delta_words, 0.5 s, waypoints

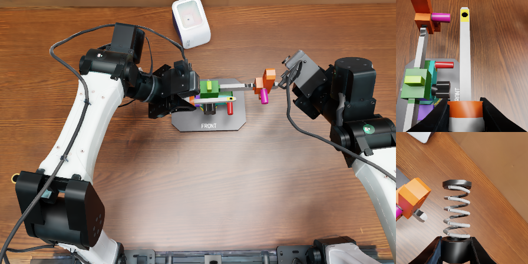R 232 664 346, -16 63 76, 66 -51 55, 22. L -17 687 295, 76 65 1, 3 -1 -100, 25. Camera 896, 0 95 31, 100 0 0

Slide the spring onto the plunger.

R left 36 up 37 near 17 tipaway 15 ccw 20 tipright 12 close 22 L close 25
